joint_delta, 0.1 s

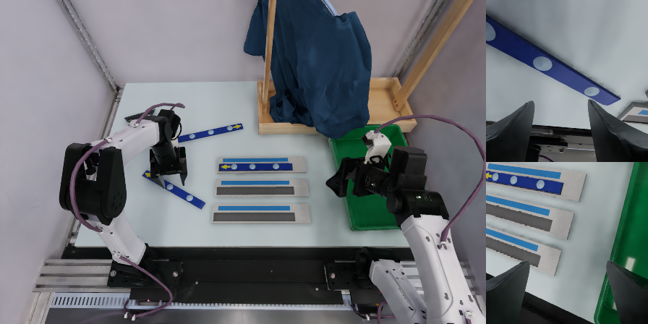R joints -5 45 38 -36 -27 -2, 226 -247 171, 69 40 -60, 28 -91 -29, 88. L joints -9 103 68 -56 -3 -20, 275 255 59, -1 4 -100, 18 -98 -4, 57. Camera -126 11 858, 51 2 -86, 1 -100 -2

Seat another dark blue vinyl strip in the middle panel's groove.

R500500500500500500501 L461495506496514869501
